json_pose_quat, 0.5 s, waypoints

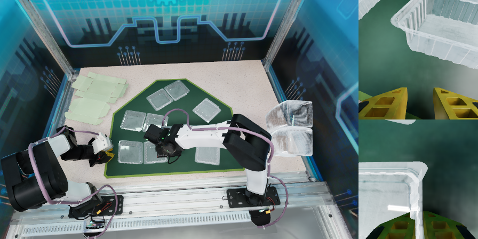R 208 33 19, 25 15 -96, 5 -99 -15, 5. L 213 272 31, 27 -63 -73, -93 -36 -3, 25. Camera -136 -6 824, 53 -3 -85, -6 -100 0
{"right": {"position": [0.208, 0.033, 0.019], "rotation": [0.076, -0.989, -0.016, -0.128], "gripper": 0.005}, "left": {"position": [0.213, 0.272, 0.031], "rotation": [0.198, 0.763, -0.530, 0.312], "gripper": 0.025}}

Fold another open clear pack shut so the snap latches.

{"right": {"position": [0.206, 0.035, 0.017], "rotation": [0.083, -0.988, -0.022, -0.125], "gripper": 0.000}, "left": {"position": [0.203, 0.265, 0.024], "rotation": [0.212, 0.765, -0.525, 0.307]}}
